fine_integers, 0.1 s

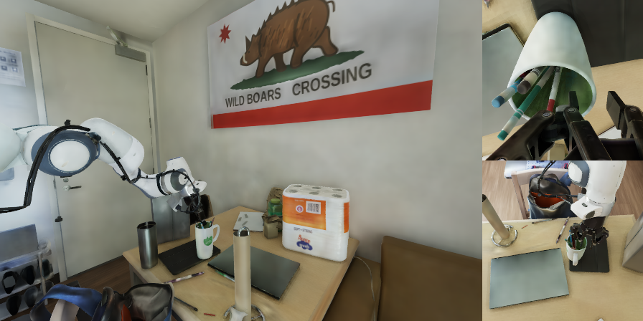R 790 135 165, 32 -11 -94, 32 95 0, 35. Camera 230 -623 568, 74 66 -11, 66 -75 -2
78965,13498,16487,4489,27632,-761,3539

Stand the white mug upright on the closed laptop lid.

78750,13439,15462,4536,27619,-785,3639
